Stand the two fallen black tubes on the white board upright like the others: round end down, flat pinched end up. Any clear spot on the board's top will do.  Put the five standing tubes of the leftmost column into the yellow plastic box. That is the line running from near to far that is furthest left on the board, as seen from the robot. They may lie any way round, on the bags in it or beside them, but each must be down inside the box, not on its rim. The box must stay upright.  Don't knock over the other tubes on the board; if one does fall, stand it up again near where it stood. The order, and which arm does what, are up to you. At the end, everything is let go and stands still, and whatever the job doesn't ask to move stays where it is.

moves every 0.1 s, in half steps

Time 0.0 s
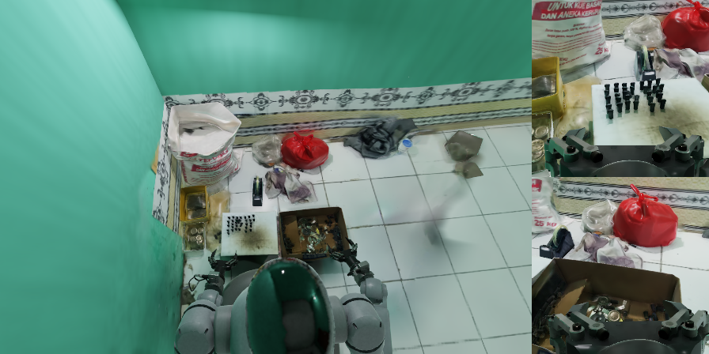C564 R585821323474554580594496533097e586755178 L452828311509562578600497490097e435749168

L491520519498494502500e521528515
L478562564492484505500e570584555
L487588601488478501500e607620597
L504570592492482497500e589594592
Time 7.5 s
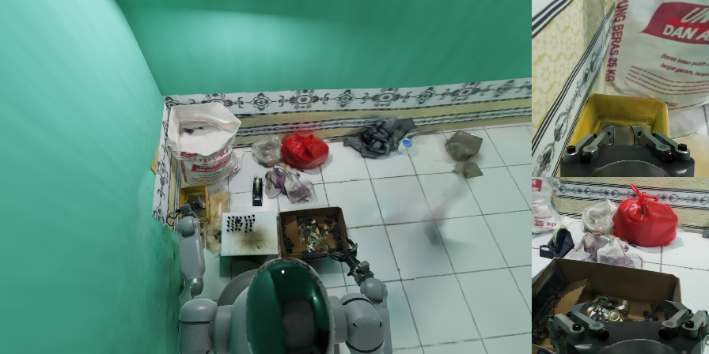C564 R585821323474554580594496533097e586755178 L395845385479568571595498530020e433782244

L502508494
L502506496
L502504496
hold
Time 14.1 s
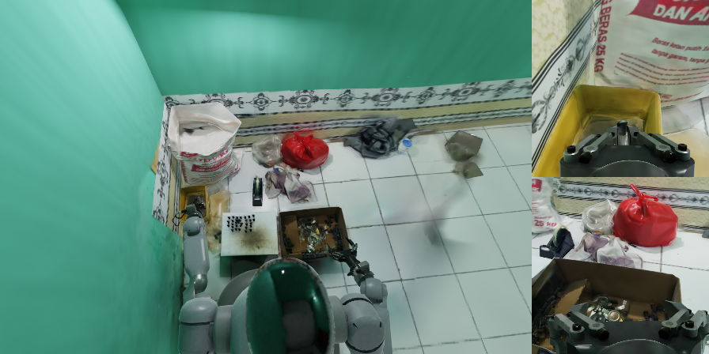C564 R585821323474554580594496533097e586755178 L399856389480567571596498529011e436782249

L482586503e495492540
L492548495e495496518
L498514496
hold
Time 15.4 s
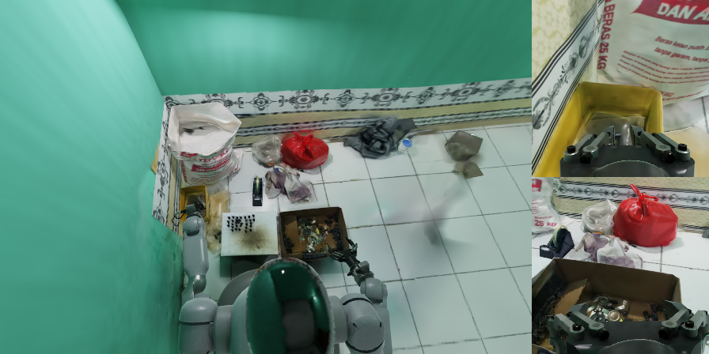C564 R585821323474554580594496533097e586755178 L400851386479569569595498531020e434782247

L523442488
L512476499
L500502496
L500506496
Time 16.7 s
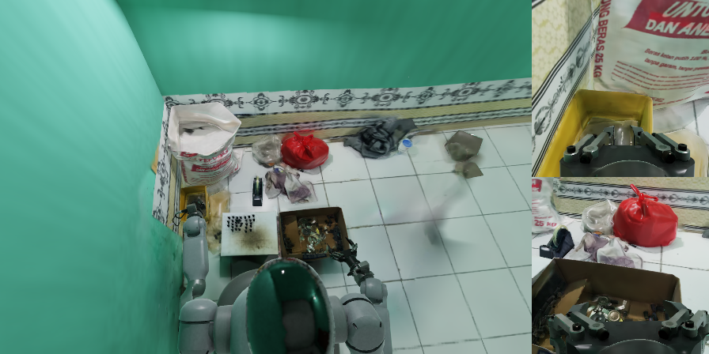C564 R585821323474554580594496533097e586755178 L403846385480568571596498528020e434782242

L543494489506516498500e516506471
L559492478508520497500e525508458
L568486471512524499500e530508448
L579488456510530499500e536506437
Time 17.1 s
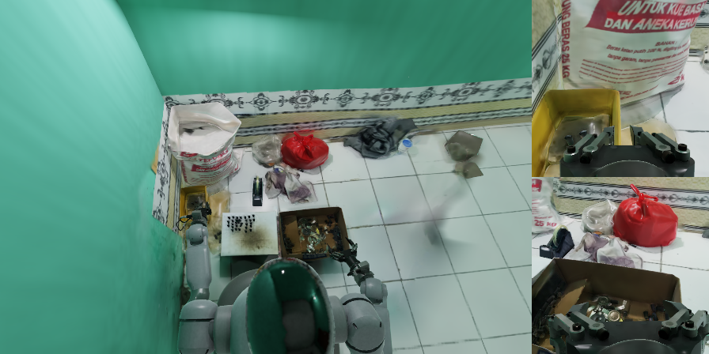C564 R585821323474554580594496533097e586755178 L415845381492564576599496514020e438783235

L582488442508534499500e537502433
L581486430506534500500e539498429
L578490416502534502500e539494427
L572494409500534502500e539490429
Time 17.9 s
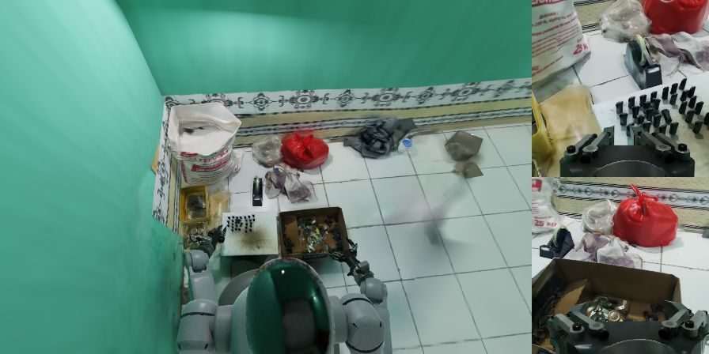C564 R585821323474554580594496533097e586755178 L446846344528567569594497465020e453781208

L511498463498508502500e513492479
L503498488e503498492
hold
L498496500
L498496500
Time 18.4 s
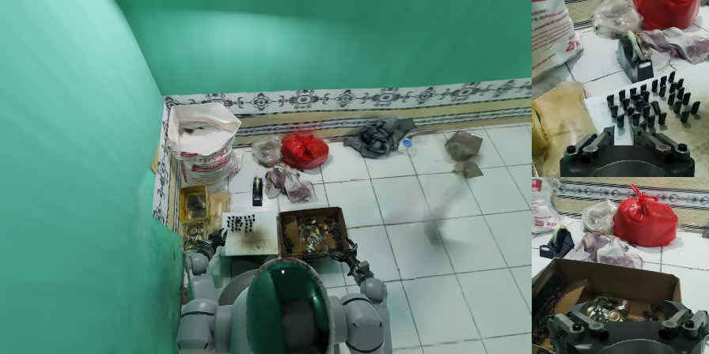C564 R585821323474554580594496533097e586755178 L447846341529567568593498463020e454780206

hold
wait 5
L505512512
L510524523
L514528529e463506521
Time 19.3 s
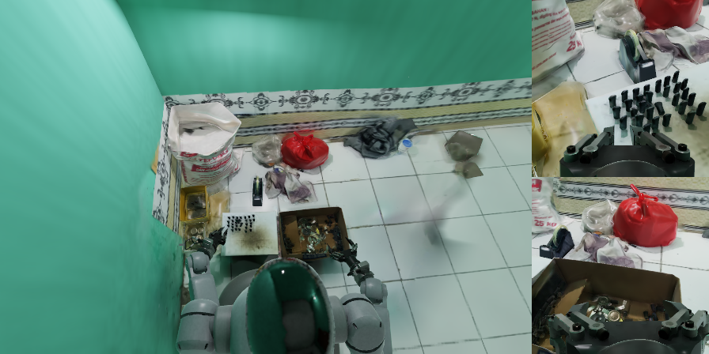C564 R585821323474554580594496533097e586755178 L447848343528567568593499463020e455780208

L516528527e451504517
L511526517
L513518513
L505508510498500500488e474500506
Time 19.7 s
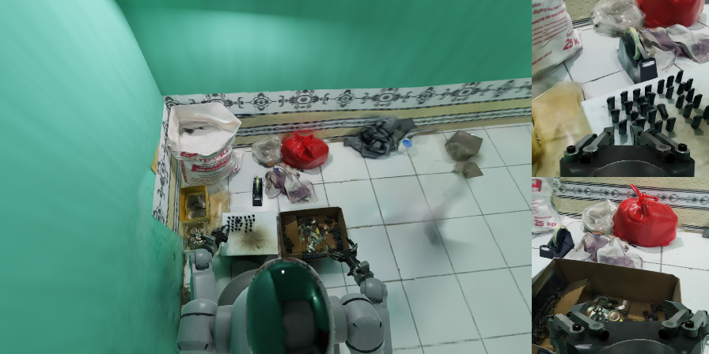C564 R585821323474554580594496533097e586755178 L449852348528567568593498463018e448781210

L502504504498500500488e474498502
L502502500500502500492
L506502500
L504504498
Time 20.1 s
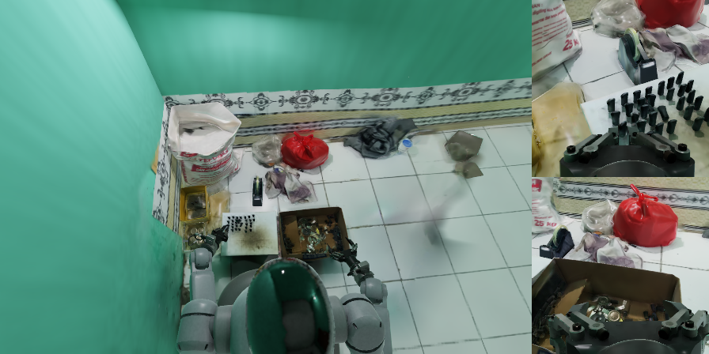C564 R585821323474554580594496533097e586755178 L449852348529567568593498463009e446781210

hold
L500494500
L500486500
L494446502e457490487
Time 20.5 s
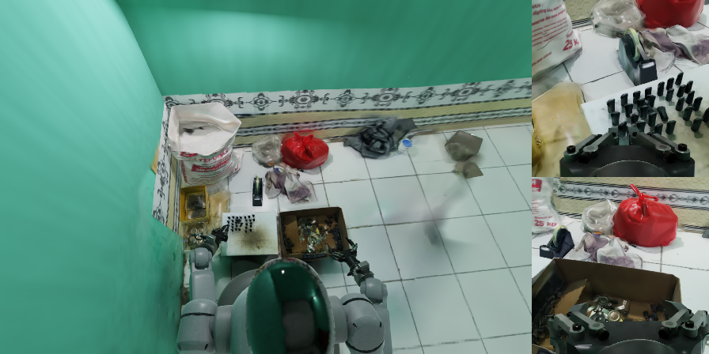C564 R585821323474554580594496533097e586755178 L449850348529568568593497463009e445780210

L488408507e443486484
L491430509
L502472506
hold
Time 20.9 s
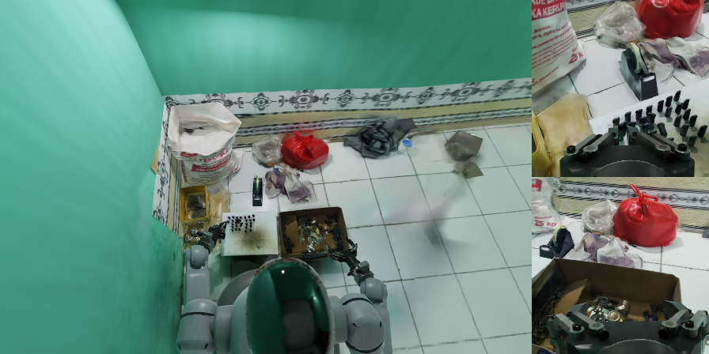C564 R585821323474554580594496533097e586755178 L447840349529567568593498463009e438779209

hold
hold
L489500511500496500500e499502508
L457508539502484500500e498508528
L413514574504468502500e496516554
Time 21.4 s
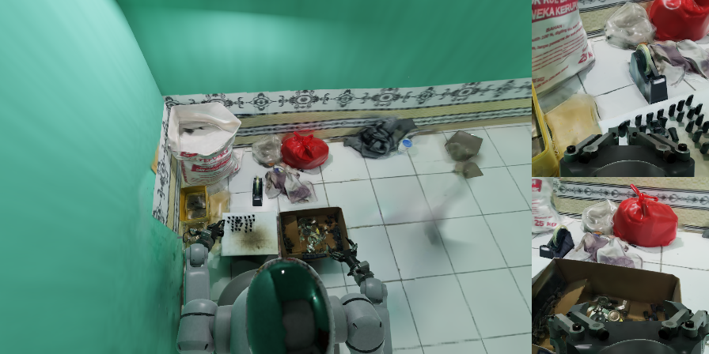C564 R585821323474554580594496533097e586755178 L444841352526567570595498467009e438779210

L374522595502456502500e495518575
L350526599502450500500e494518591
L342530589500446500500e493512595
L351532571496446500500e494508593
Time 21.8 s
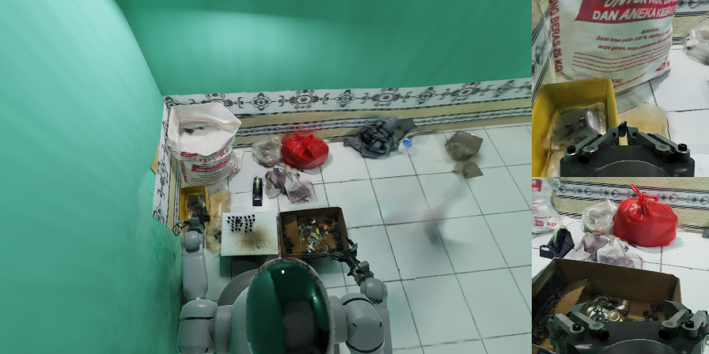C564 R585821323474554580594496533097e586755178 L412846374495566575600499508009e437783229

L373530551494454498500e496502584
L404524533496464498500e497500566
L439516516496478498500e497498540
L476506508498492498500e497498518
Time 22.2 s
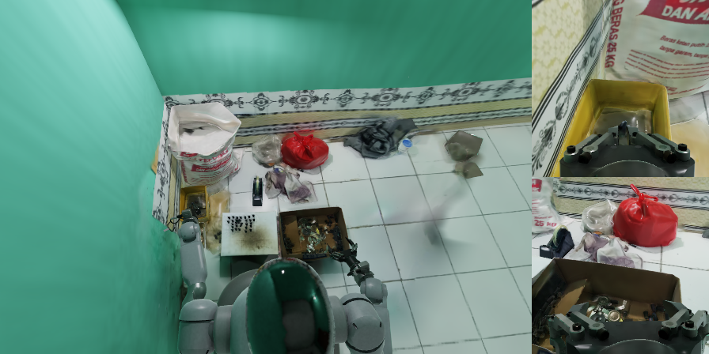C564 R585821323474554580594496533097e586755178 L396850380480568570596498528009e437783241

L490500503
L494498500
L496498502
L496496502
L496496502
L496496502
L498498502
hold
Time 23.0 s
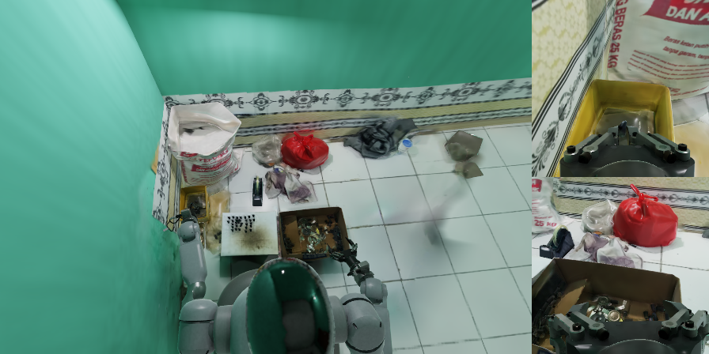C564 R585821323474554580594496533097e586755178 L395850380480568570596498530009e436783242

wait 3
L494518504e499498510
L483558513e494496532
L477590514e491494549
L484586503e493494541
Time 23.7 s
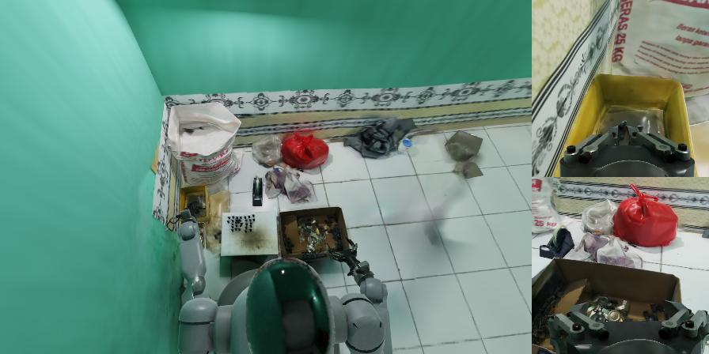C564 R585821323474554580594496533097e586755178 L391860383479567571595498530009e436782247

L498548496e497496518
L502516496
hold
hold
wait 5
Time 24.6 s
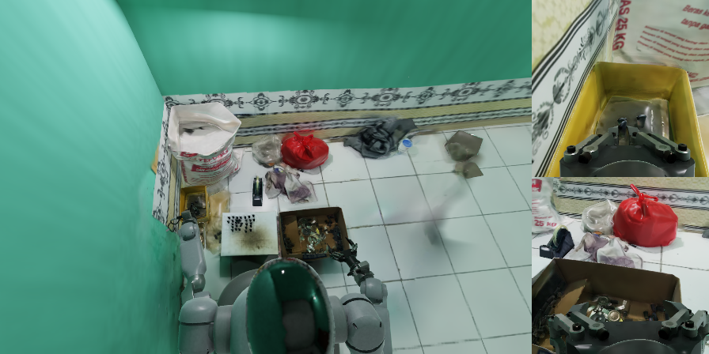C564 R585821323474554580594496533097e586755178 L391864383480568570595498530009e435782249

L500498500500500500511
L500496500500500500511
L506462498500500500508
L512430493
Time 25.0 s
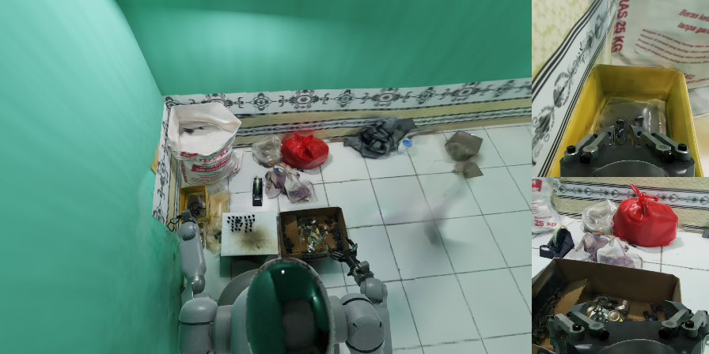C564 R585821323474554580594496533097e586755178 L392860382480569569596498529019e435782247

L521408489e491502451
L531404482e488502445
L523442490
L512476501
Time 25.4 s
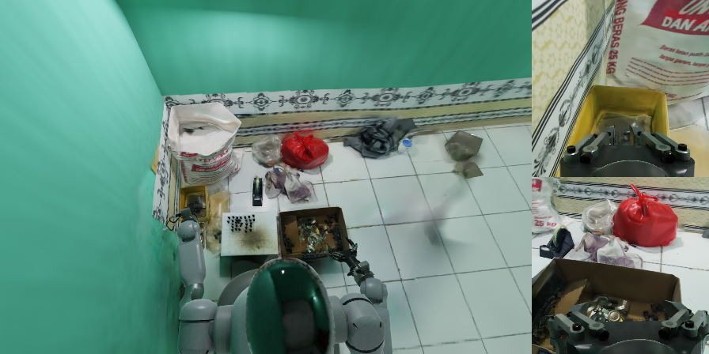C564 R585821323474554580594496533097e586755178 L396846380480568570595498530019e434782240

hold
L502502498
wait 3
L510500497500502500500e504502494
L534500492502510500500e511504481
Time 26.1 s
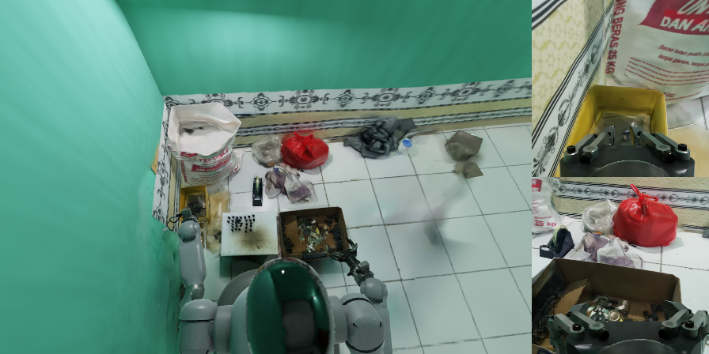C564 R585821323474554580594496533097e586755178 L397846380480568570596498529019e434782239

L565498483506522500500e524506464
L590496472508530499500e532506448
L603492457506534500500e540504437
L614490440506538500500e543500431
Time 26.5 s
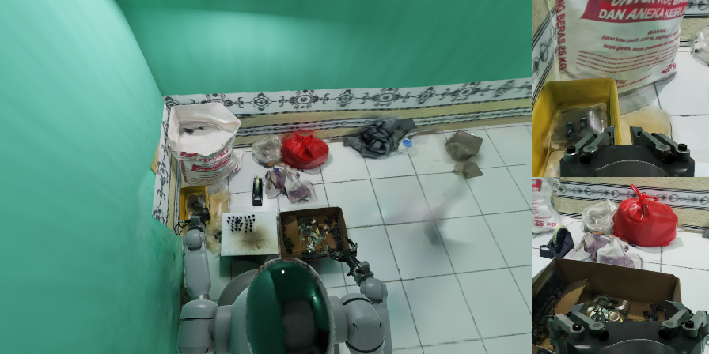C564 R585821323474554580594496533097e586755178 L419846372499565576600497504019e442783228

L615490428504540500500e545496427
L606496414500540502500e545492429
L592496413498536502500e542490435
L574498417496530502500e536488443
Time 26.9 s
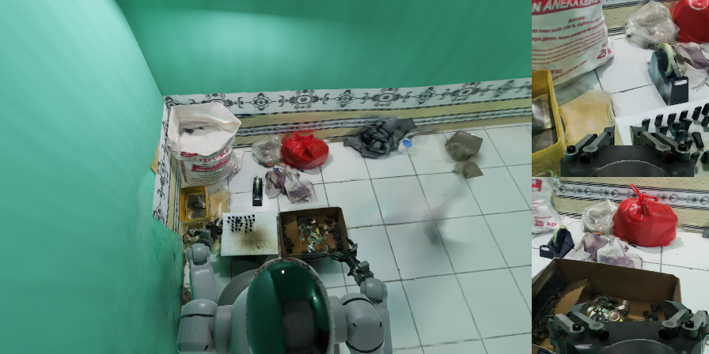C564 R585821323474554580594496533097e586755178 L441846354520566572597498475019e450782214

L553498432496522502500e527488458
L529498458496512502500e516492475
L509496485e505498492
L498496500
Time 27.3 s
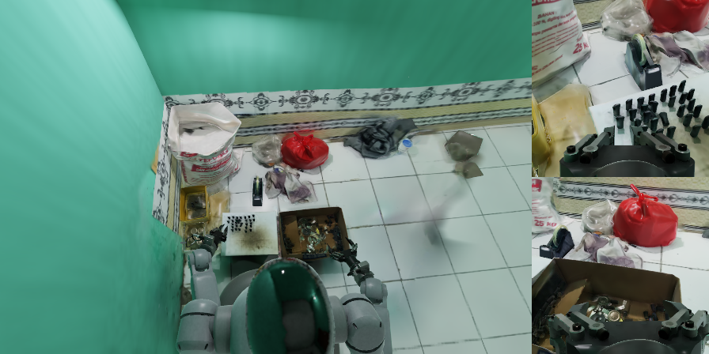C564 R585821323474554580594496533097e586755178 L447846347525568569595498468019e454781209

hold
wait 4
L501512512
L506524526
L510526531e463504521
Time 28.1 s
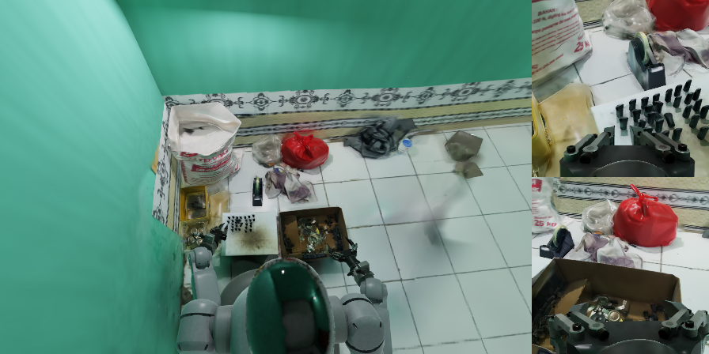C564 R585821323474554580594496533097e586755178 L447848350524568569595498468019e453782212

L514526527e453502517
L511524515
L513518513
L507508510502502498489e476498506
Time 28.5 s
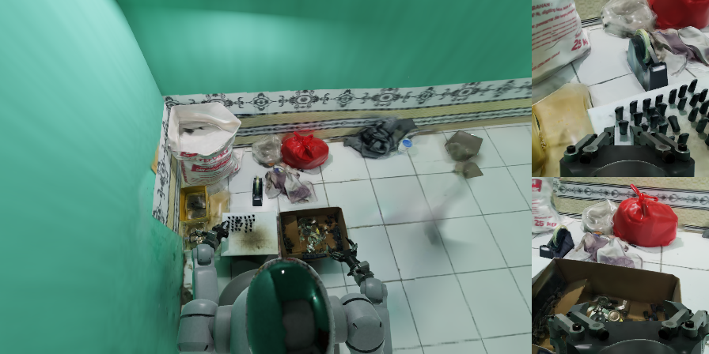C564 R585821323474554580594496533097e586755178 L448852353525568569595498468019e448782214

L504502504502502498489e476498500
L500502500500500502493
L506502498
L506502498
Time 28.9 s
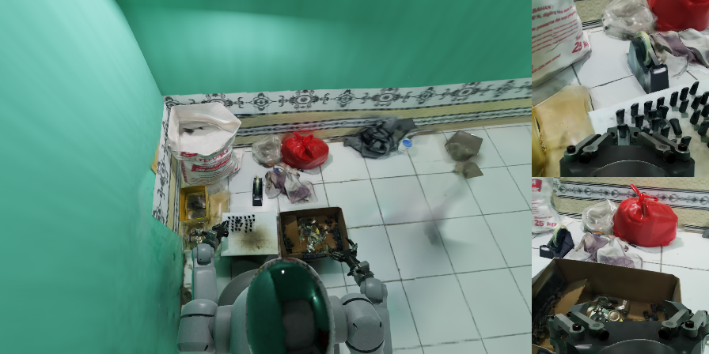C564 R585821323474554580594496533097e586755178 L448852354525567570595498468012e445782214

L506502498
L504494498
L504486498
L494444504e457490489
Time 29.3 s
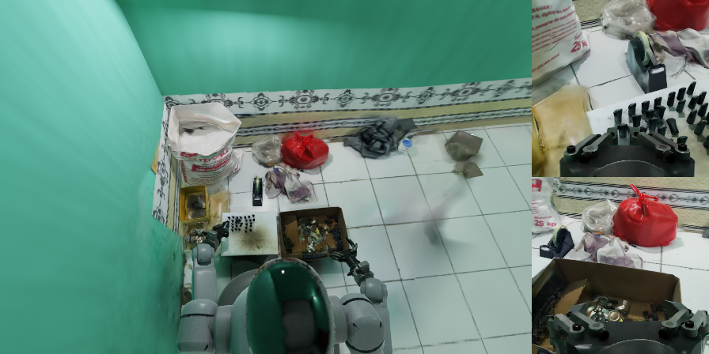C564 R585821323474554580594496533097e586755178 L449851353525568569595498468012e445782214

L487408509e441488488
L489430511
L502472506
hold
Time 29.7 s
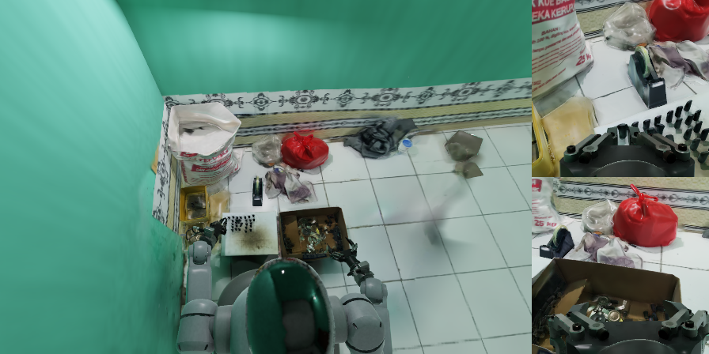C564 R585821323474554580594496533097e586755178 L447840354525568569595498468012e438780212

hold
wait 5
L489502511500496500500e497502508
L460508535502486500500e498506524
L424514563504472500500e497512546
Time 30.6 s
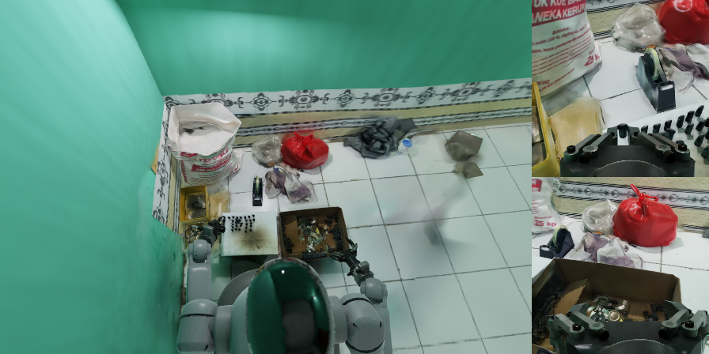C564 R585821323474554580594496533097e586755178 L442841359520567572597498475012e438781216

L391520580504460500500e498514564
L371526583502454500500e497512576
L365530576498450500500e498510582
L370534559496452500500e498506580
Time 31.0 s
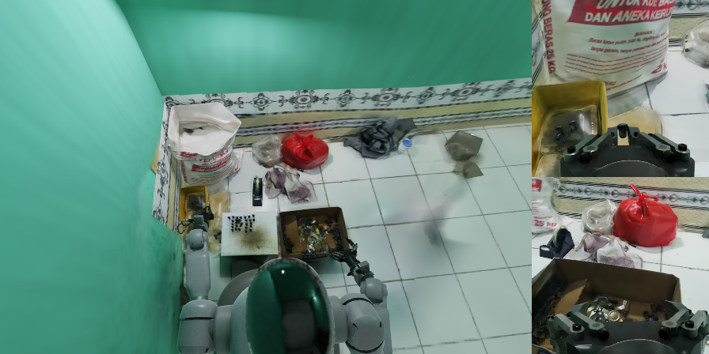C564 R585821323474554580594496533097e586755178 L417846376494566575600498509012e438783230

L387530544494458500500e497502572
L412526526494466498500e498500558
L447516516498480498500e499498536
L476510504498492500500e499500514
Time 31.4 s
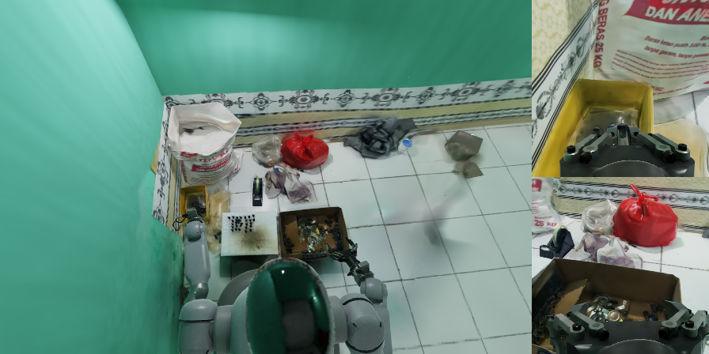C564 R585821323474554580594496533097e586755178 L403850381481568571596498528012e438783240

L492502501
L496496502
L496496502
L496496502
L496498502
L496498502
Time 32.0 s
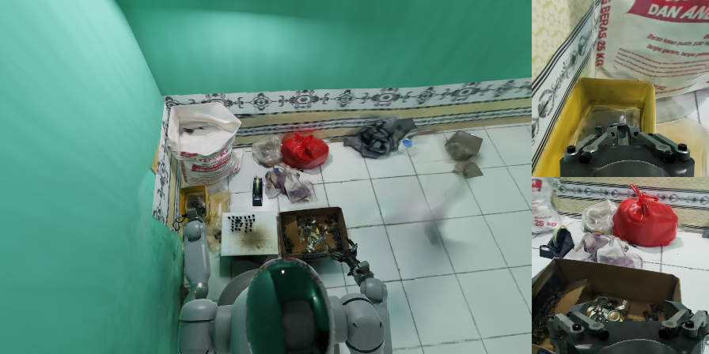C564 R585821323474554580594496533097e586755178 L402850381480569570596498529012e437783240

L496498502
hold
hold
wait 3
L494518506e501500510
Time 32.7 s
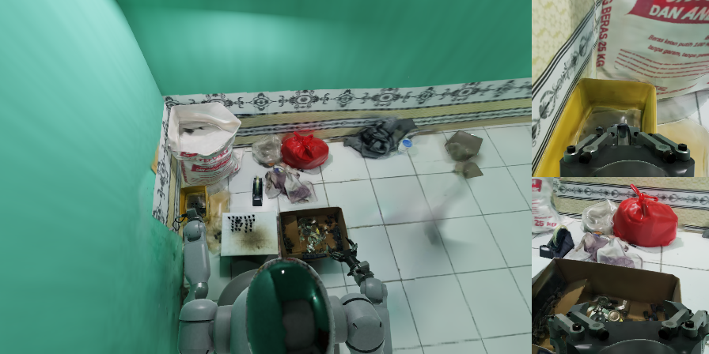C564 R585821323474554580594496533097e586755178 L402850381480569570596498529012e437783241

L485558515e498498530
L479590513e495494544
L484584503e495494536
L496548496e499498518
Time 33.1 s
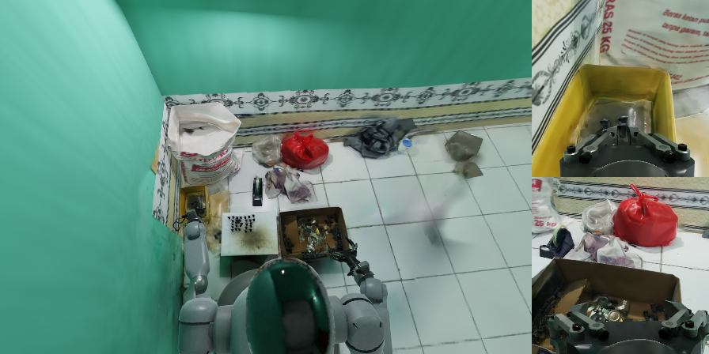C564 R585821323474554580594496533097e586755178 L398863384479568570595499530012e437782248

L502516498
hold
L504500500
L504500500
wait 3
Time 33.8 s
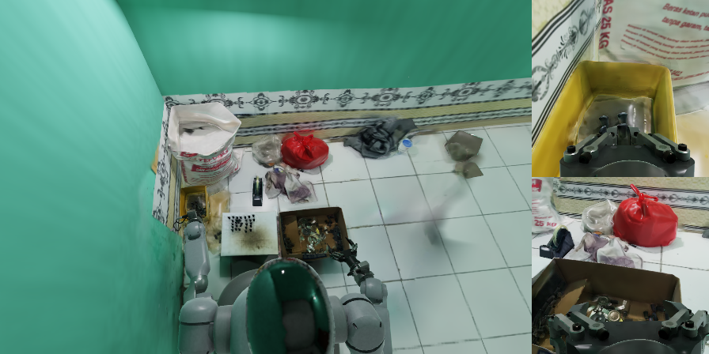C564 R585821323474554580594496533097e586755178 L398864384479568570596499530012e437782248

L502498500500500500509
L500496500500500500509
L506464496500500500507
L509434489
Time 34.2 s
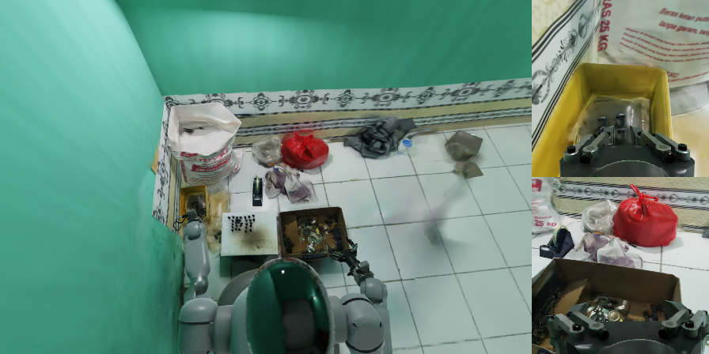C564 R585821323474554580594496533097e586755178 L399860383480569569596499529020e437782246

L521408489e483500453
L531404484e480498449
L524440492
L512476503
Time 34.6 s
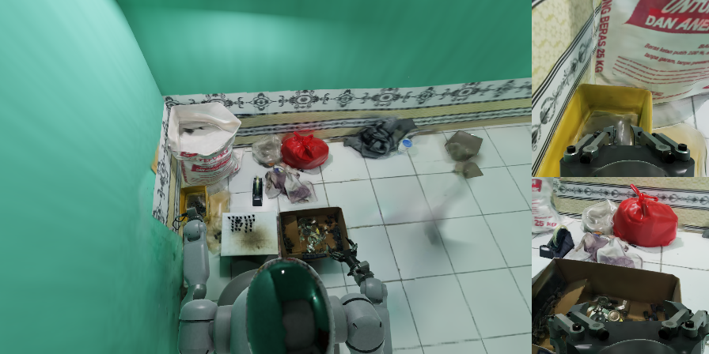C564 R585821323474554580594496533097e586755178 L403846381479568570596498530020e435783239

hold
L502502498
L502502498
L500502498
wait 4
L504498502e502500498
L514494503504506500500e508502493
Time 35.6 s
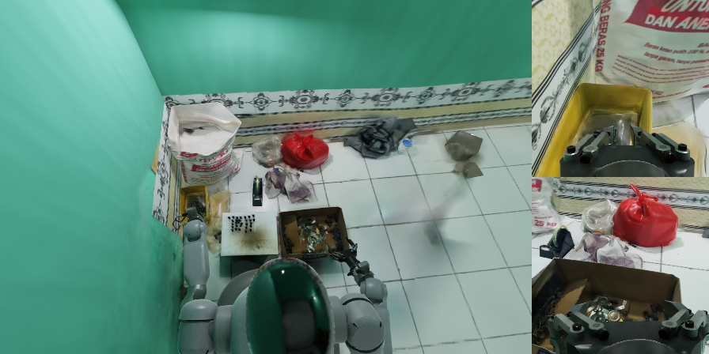C564 R585821323474554580594496533097e586755178 L404846381480568571596498528020e435783238

L531486508508514499500e513504487
L542482505510520499500e519504483
L554476504512526499500e525506478
L564476496512530499500e528506474
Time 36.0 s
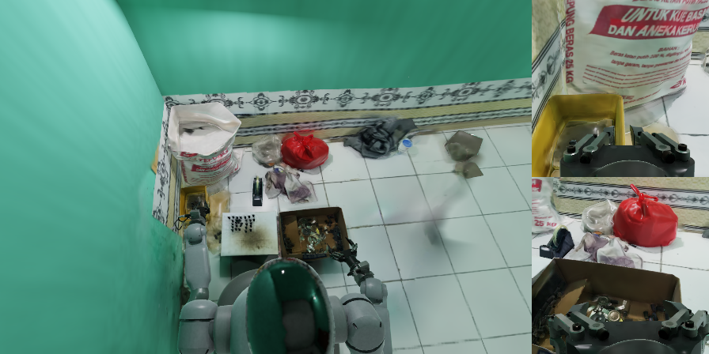C564 R585821323474554580594496533097e586755178 L415842381494563578599497511020e439784235

L569478483510534499500e532504472
L574486471508536501500e534504470
L573494459504536502500e534502470
L574504445498538502500e534502470
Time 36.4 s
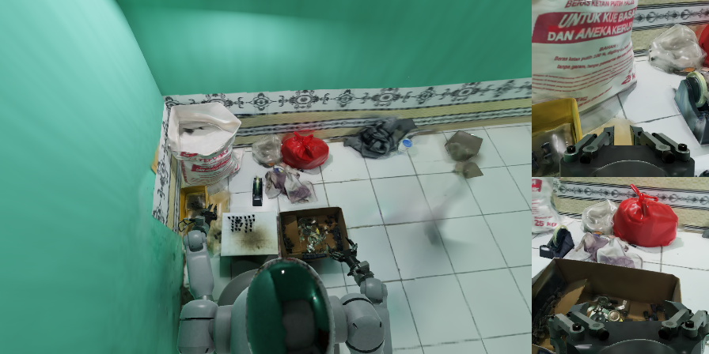C564 R585821323474554580594496533097e586755178 L432841374516560578598498482020e446784229

L566508435496536504500e532500472
L557514430494534504500e530500472
L547518429490530503500e526498476
L534516436490522503500e523498480
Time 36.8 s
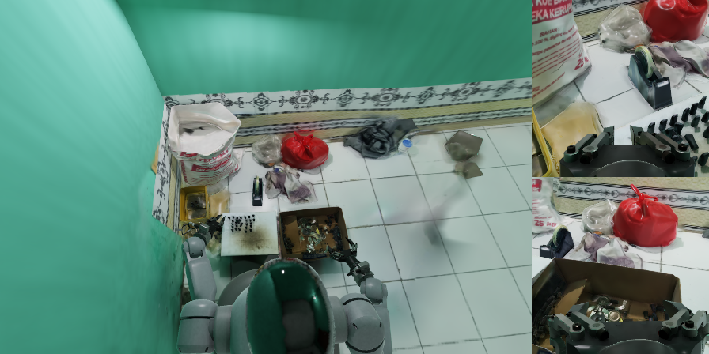C564 R585821323474554580594496533097e586755178 L444845359532566568591498459020e451784224

L525512450494516502500e517498485
L514508469496510500500e511498491
L501502488e504500498
hold
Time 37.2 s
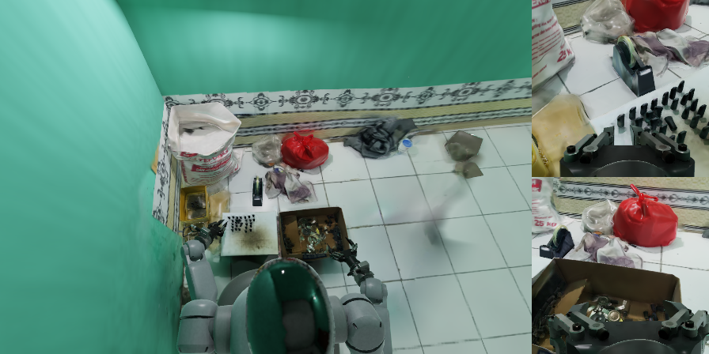C564 R585821323474554580594496533097e586755178 L446847353536568564588498453020e453784222

hold
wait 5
L507512512
L514524525
L518528529e469500516
